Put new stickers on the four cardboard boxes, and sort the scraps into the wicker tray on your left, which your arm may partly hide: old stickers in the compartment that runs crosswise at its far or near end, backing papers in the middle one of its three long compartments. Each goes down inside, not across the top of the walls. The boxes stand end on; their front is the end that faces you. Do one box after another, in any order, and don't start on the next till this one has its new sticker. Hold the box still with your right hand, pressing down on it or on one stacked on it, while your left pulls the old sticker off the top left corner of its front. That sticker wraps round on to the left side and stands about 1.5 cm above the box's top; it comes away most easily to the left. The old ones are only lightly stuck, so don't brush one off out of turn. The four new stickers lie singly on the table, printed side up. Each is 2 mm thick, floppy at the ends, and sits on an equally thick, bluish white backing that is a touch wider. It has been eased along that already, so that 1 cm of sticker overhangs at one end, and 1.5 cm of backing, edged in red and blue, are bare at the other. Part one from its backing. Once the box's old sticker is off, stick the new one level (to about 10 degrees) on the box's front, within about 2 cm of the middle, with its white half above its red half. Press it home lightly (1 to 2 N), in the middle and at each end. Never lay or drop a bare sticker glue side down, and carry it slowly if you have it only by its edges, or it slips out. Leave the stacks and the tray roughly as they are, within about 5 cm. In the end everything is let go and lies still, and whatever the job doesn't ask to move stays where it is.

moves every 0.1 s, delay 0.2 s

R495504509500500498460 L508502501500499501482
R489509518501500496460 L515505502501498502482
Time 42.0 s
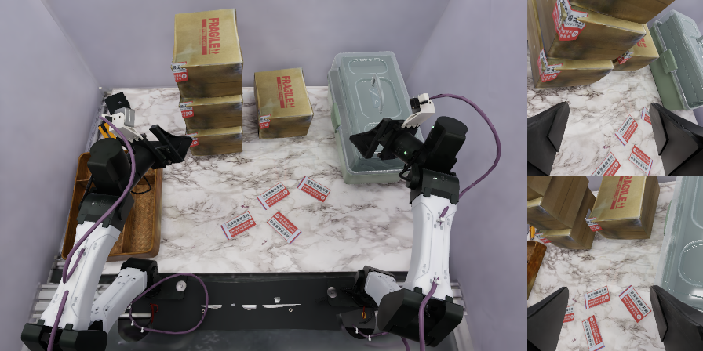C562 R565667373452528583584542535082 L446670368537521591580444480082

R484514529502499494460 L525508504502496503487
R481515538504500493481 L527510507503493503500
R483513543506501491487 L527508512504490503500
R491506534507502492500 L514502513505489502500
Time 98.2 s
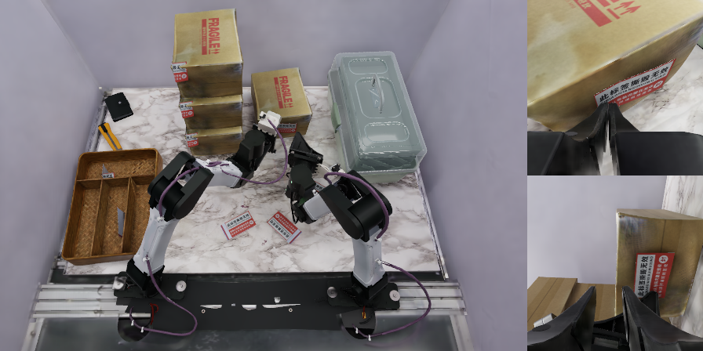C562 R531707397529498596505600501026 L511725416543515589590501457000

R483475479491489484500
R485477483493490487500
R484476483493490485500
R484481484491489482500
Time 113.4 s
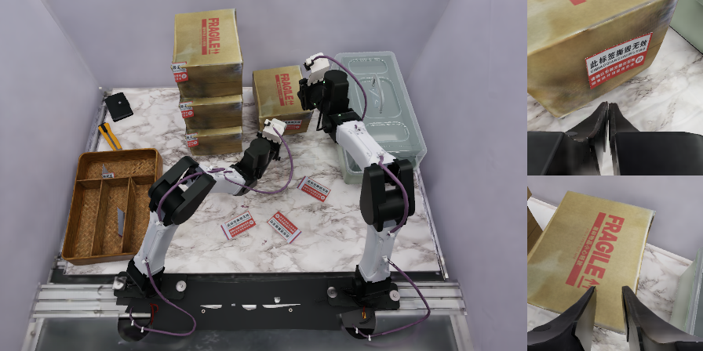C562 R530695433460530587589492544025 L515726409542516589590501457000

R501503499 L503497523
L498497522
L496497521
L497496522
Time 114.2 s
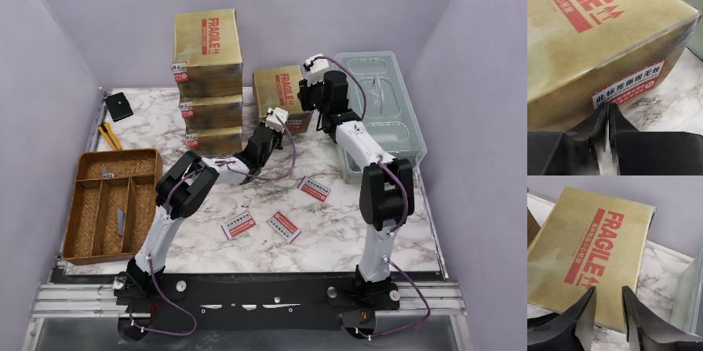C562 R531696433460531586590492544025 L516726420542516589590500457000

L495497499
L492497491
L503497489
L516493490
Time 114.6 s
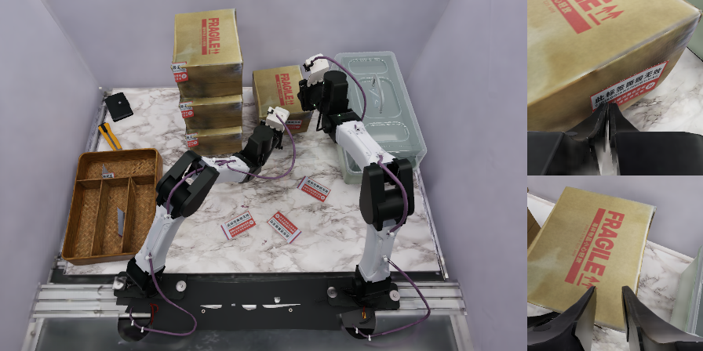C562 R531696433460531586590492544025 L516727419543517589590500456000

L525479501504499497500
L529478507505499497500
L519485515503498498500
L505497522501497500500
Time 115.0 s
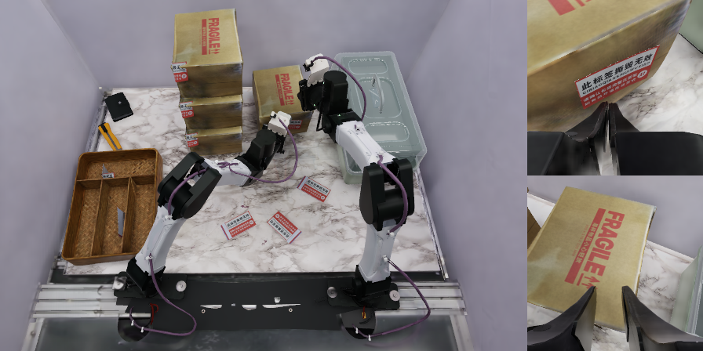C562 R531696433460531586590492544025 L523725418545515588589500454000

L497504520499497502500
L495502517500497501500
L493499513
L494495511
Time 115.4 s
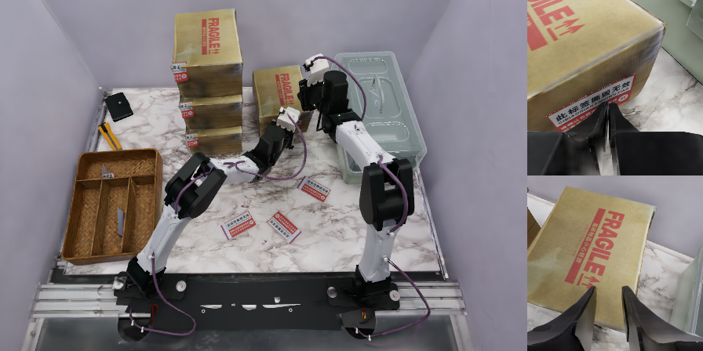C562 R531696433460531586590492544025 L525726420545516588589500455000

L493495500
L490495490
L501495489
L514490490
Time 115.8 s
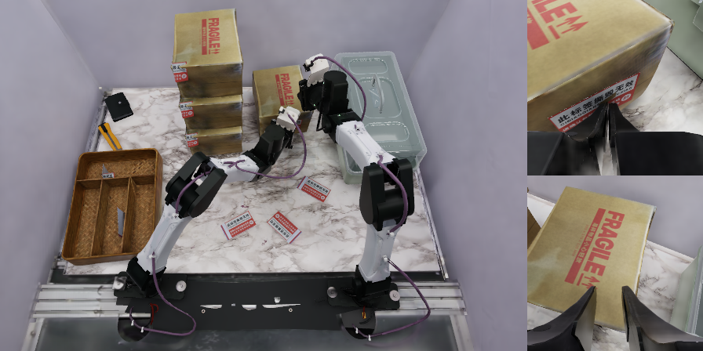C562 R531696433460531586590492544025 L524728420544517588589501455000

L523474501504498497500
L528473506504499496500
L518484507503498498500
L505499507
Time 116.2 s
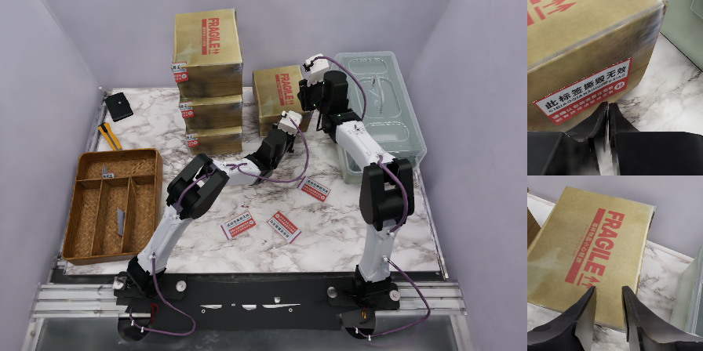C562 R531696433460531586590492544025 L529725418545516588589501455000

L497507504498497502500
L497504504499497501500
L498498504
L498495504
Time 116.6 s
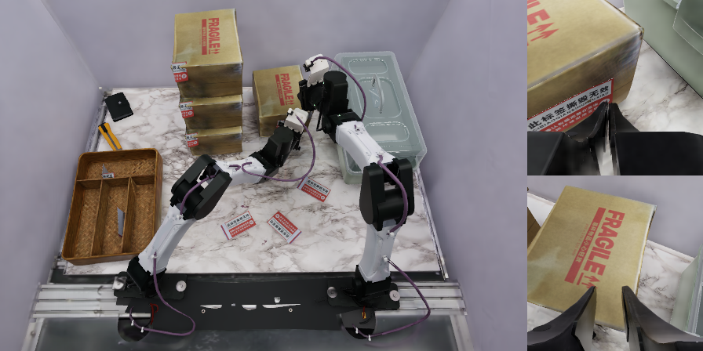C562 R531697433460532586590492544025 L531726419544517588589501455000

L499495504
L499496503
L500498502
hold
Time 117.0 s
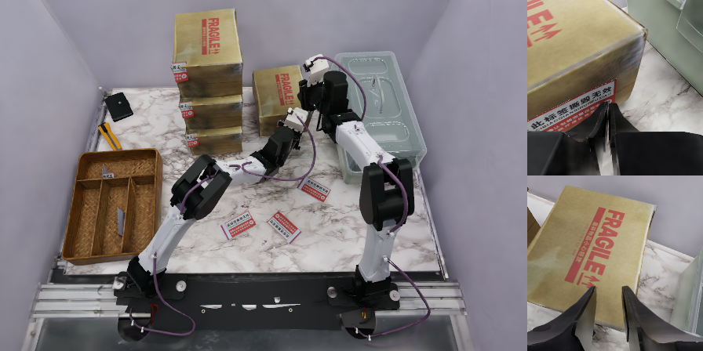C562 R531697433460532586590492544025 L530725420542515589590501457000

hold
hold
hold
hold
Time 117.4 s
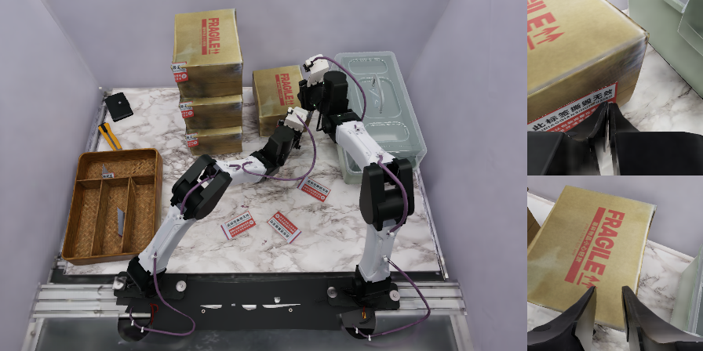C562 R531697433460532586590492544025 L530725420542516589590501457000

hold
R501492500501500501500
R501484499502500502500
R502469497504500504500
R503454496505500505500
R503450496506500505500
R502441496508500506500 L500499502
R503436497509500507500 L500499505
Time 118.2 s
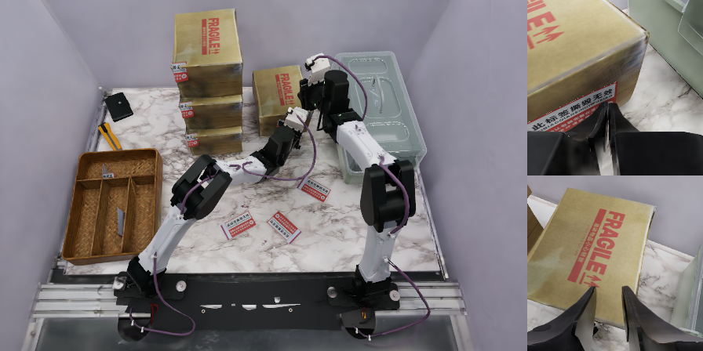C562 R531692432460531587590494543025 L530725420542516589590501457000

R503444498507500507500 L500499505
R504449498507499506500 L501501505
R504455498506499505500 L500504504
R504467499504499504500 L500504504
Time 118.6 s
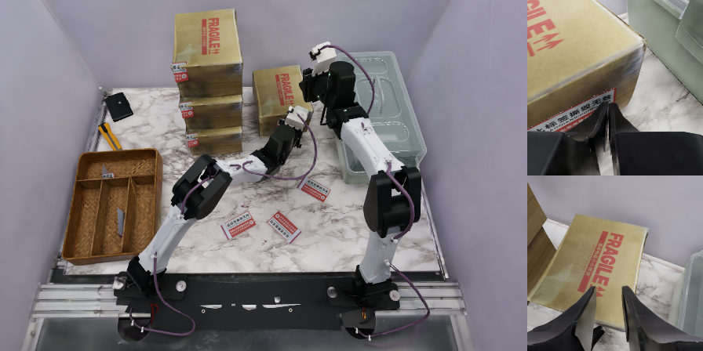C562 R531679431460523589591496542025 L531724421542515590590501457000

R503474500503499503500 L499504502
R503479500503499502500 L496503492
R503481500503499502500 L495502484
R503481500503499502500 L494503479
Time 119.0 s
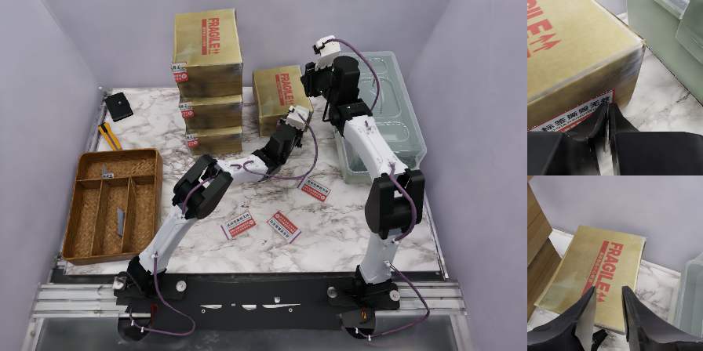C562 R531676431459522589591497542025 L532725421542515589590501457000

R503480500504499502500 L490495479
R503481500504499501500 L492478483503500496500
R501485500503499501500 L494465486505500494500
R500491499 L495460490507500493500
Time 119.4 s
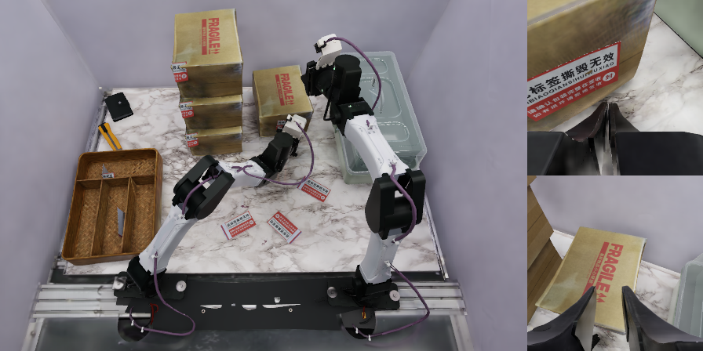C562 R532674431459520589591498542025 L527736416541524588590504457000

R499497500 L495463491506500494500
R500503500 L494470490505500495500
R500505500 L494475489504500496500
R500504500 L494476489504500496500
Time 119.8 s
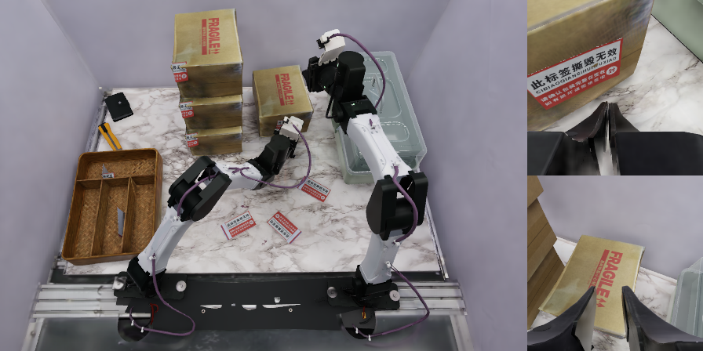C562 R532670431458518589590497543025 L526732414542520589590503457000

R500504501 L497474492504500496500
R500504501 L499472494505500495500
R500504501 L500472496505500495500
R500504501 L500473496505500496500
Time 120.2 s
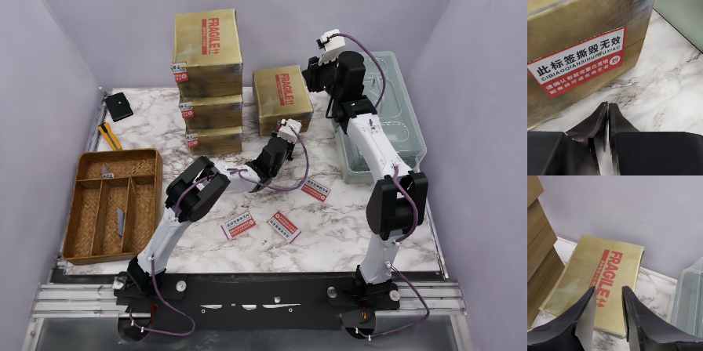C562 R532670431458518589590497543025 L525732412542521589590503457000

R500504501 L499474496504500496500
R500504501 L499475495504500496500
R500503501 L500476496504500497500
R500503501 L501482498503500497500
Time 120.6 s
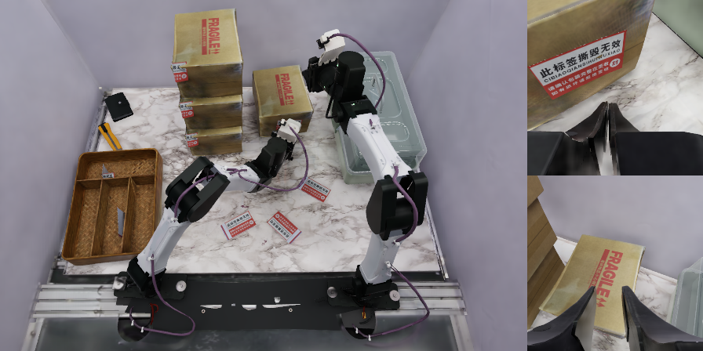C562 R532670431458518589590497543025 L524730412542519589590502457000

R500503501 L501493500
R500503501 L499504500
R500503500 L498509500
R500503500 L498510500
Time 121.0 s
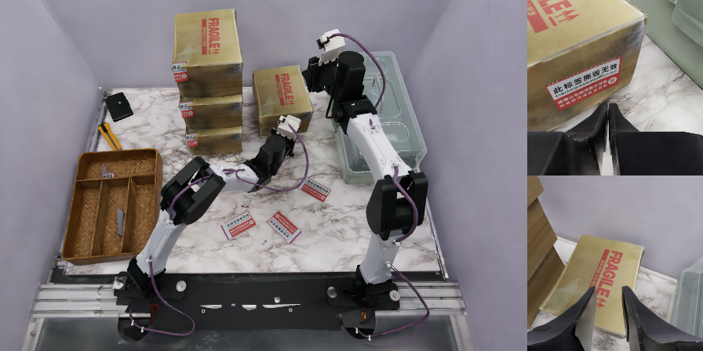C562 R532670431458518589590497543025 L525723411543514589590500457000

R500503500 L498509500
R500503500 L499508500
R500503500 L499508500
R500503500 L499507500
R500503500 L499507500
R500503500 L499507500
R500503500 L502507503
R500503500 L505506507
R500503500 L512505514
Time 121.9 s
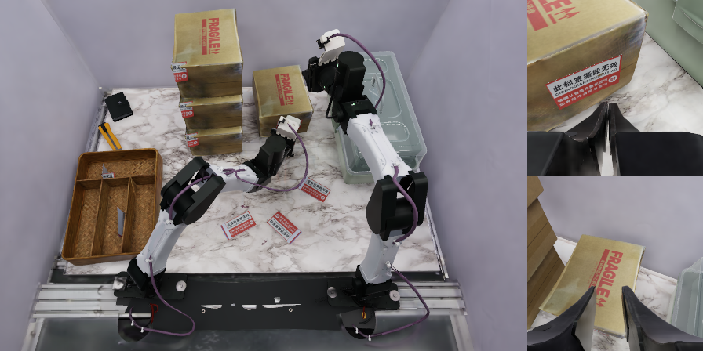C562 R532670431458518589590497543025 L525724411542514589590500457000

R500503500 L520503520
R500503500 L520501520
L517501516
L509502513
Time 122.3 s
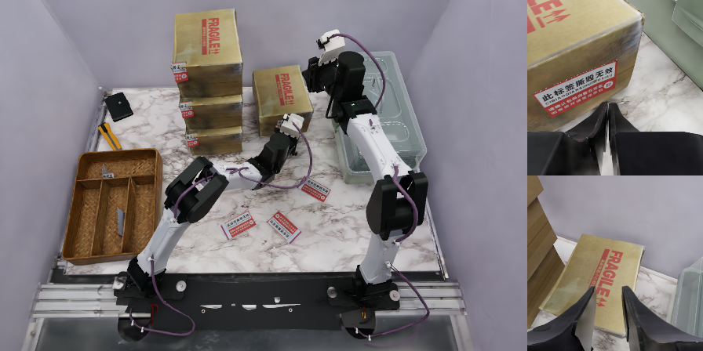C562 R532671431458518589590498543025 L529725415542515589590500457000

L506501513
L503501517
L501500521
L499500521
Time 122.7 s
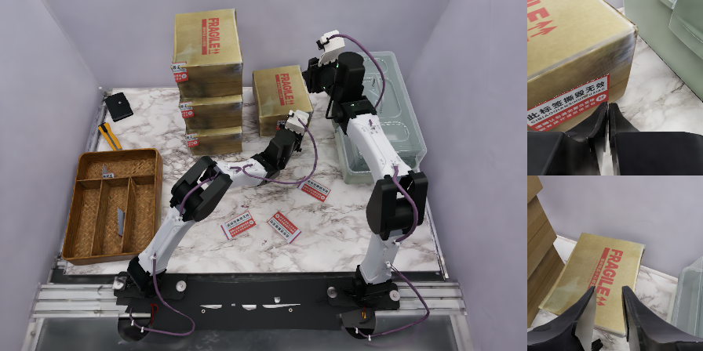C562 R532671431458519589590498543025 L532725418542516589590501457000

L499501518
L501501512
L503500508
L500500499
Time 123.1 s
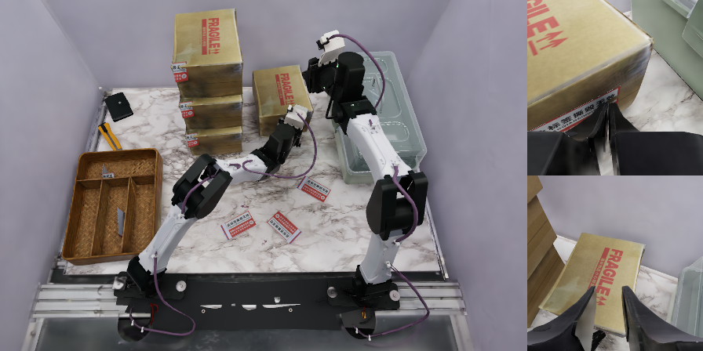C562 R532671431458519589590498543025 L531725422541516590591501458000

L498500492
L498500491
L497497488
L499482491504502497500
